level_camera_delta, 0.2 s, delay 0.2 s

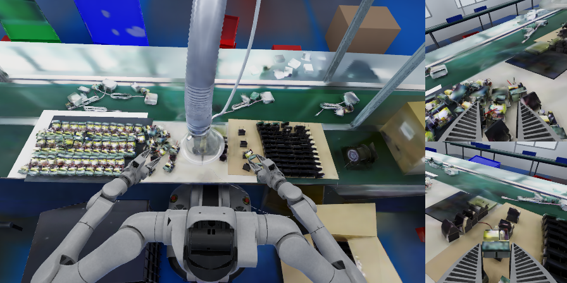R 238 1156 643, -36 47 81, 87 -15 47, 42. L -277 1145 653, 36 46 81, 83 24 -50, 55. Camera 1245, 2 84 54, 100 -2 0

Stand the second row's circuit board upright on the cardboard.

R518501513488523506494 L456509527487480493499
